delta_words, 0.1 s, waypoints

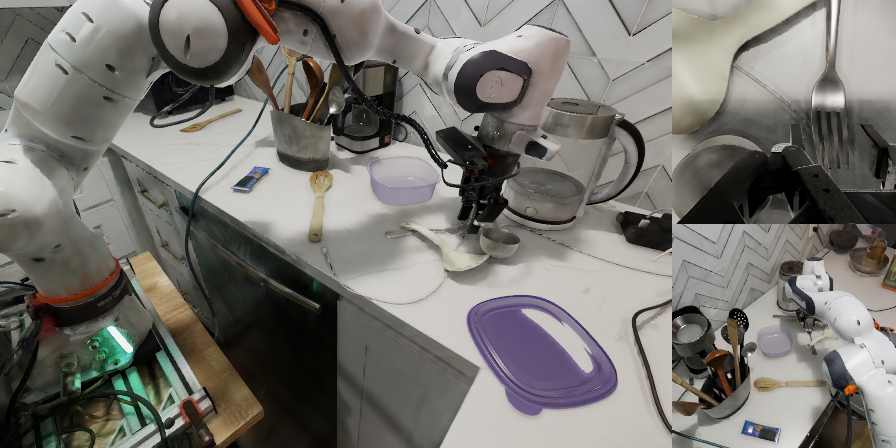R 272 389 557, -13 99 -1, -8 0 100, 40. Camera 413, 0 58 82, 100 0 0

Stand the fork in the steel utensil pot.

R right 1 down 2 tipaway 0 close 5
